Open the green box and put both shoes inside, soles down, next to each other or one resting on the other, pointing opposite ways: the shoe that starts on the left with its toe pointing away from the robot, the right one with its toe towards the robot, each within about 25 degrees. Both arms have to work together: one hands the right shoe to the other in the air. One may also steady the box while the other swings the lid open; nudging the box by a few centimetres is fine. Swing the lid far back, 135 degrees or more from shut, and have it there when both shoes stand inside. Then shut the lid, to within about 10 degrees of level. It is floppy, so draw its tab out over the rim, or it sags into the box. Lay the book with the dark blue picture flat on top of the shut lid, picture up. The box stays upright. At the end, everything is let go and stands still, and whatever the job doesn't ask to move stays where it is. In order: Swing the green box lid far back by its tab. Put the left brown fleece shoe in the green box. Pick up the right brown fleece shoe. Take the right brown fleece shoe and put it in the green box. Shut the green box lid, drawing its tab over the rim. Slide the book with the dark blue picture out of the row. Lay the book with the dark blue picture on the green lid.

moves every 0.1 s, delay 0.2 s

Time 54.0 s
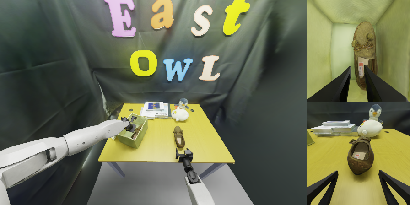C538 R562698340497522597600501503089e570653183 L451680374513593535594499467029e384592272 E500538

R503500514 L494463502506500499505e485477493
R503499513 L495458505508500498505
R503498513 L497460505508501497500
R502497509 L496478501504501499500
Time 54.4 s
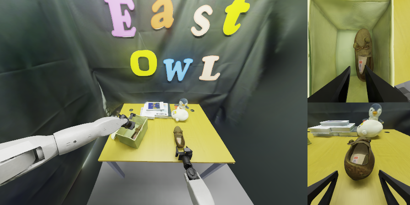C538 R563699344497522598600500503089e570654187 L451667374515590541594500466033e380585270 E500538

R502498507 L496483501504500499500
R502499506e507500506 L498483500504500499500
R502499507e507500507 L499482500504501499500
R502497507 L496483502504500499500
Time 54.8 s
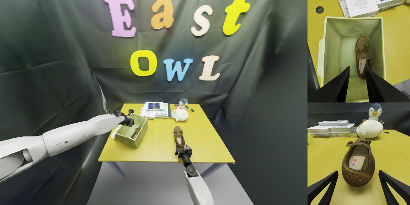C538 R563700347497522598600500502089e571655190 L451659374518587546594499465034e377582267 E500538

R502497506 L496485503503500499500
R502498504 L498488501502500499500e496490498
R502499503 L498489501502500499500e496490499
R502498504 L499486502503500499500
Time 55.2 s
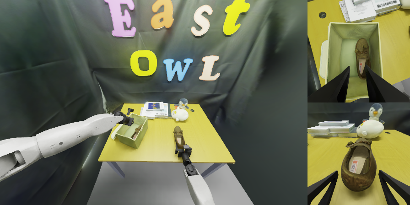C538 R563700349497522598600500503089e572655192 L451654374519585549593499464034e375580266 E500538

R502498504 L498488502
R502498504 L498491501502500500500
R502498503500501501460 L498493501
R502498502500501501460 L498495501
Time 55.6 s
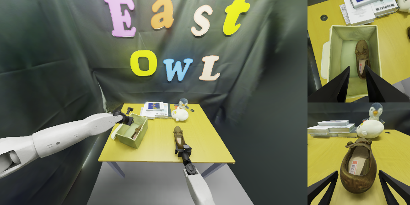C538 R563700350497522598600500503089e572656193 L451651374520584551593499464034e374578265 E500538

R501498501500500500460 L498496502
R502498501500500500460 L498496502
R502498501500501500460 L498496501
R502497501 L498497501
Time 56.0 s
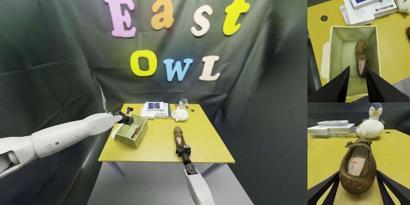C538 R563700350497522598600501503078e572656193 L451651374520584551593499464034e374578265 E500538

R502497501 L498497501
R502498501 L499498501
L500498501
hold
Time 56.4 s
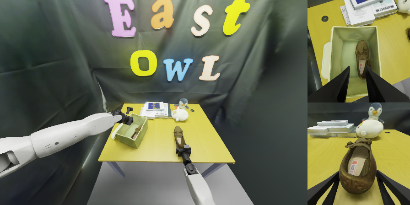C538 R564700350498522598600501502078e572656193 L450650374520583551593500464034e373578265 E500538

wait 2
R500486500 L514494495500506500500
R499473500 L527489489500512500500
R499468500 L531488488500513499500
R497470500502497500490 L532487488500513499500
R497475499501495500490 L533489487499514500500
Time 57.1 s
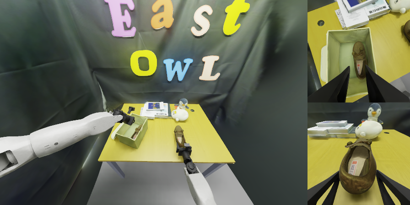C538 R564695351499523597600501501078e572655193 L456647373526582550589500455034e374577265 E500538

R497476499501494500490 L532490487499513501500
R497481500501491499490 L534488489500513500500
R495486501501488499490 L536487487500515500500
R496489502501489499490 L531489488499513500500
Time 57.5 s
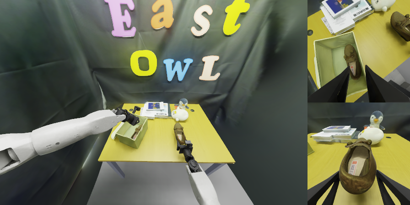C538 R563686352492522597600501508078e575655192 L468642368534582545580500440034e375575268 E500538

R495488503501488500490 L533490488499513500500
R493485505501486500490 L535492488500514500500
R494485505502487499490 L534493488500513501500
R495486505502487499490 L535496488500513501500
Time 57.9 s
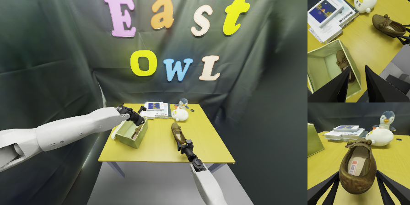C538 R561684351476524594597502524078e583655193 L480639364542582538567499426034e377574272 E500538

R494487504502486500490 L537498488499514501500
R494488504502487500490 L535500489499513500500
R496488505502488499490 L536502490500513500500
R494488505502487500490 L536505491500513501500e519507518
